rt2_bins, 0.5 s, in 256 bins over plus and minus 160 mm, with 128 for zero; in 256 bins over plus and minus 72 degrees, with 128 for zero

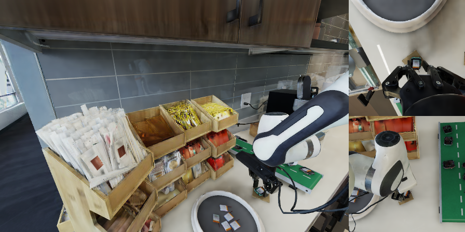R 377 -53 21, 0 1 -100, 97 -26 -1, 47. Camera 167 491 528, 81 -49 -32, -53 -85 -4

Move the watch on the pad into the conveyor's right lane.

0 128 128 128 128 128 128 117
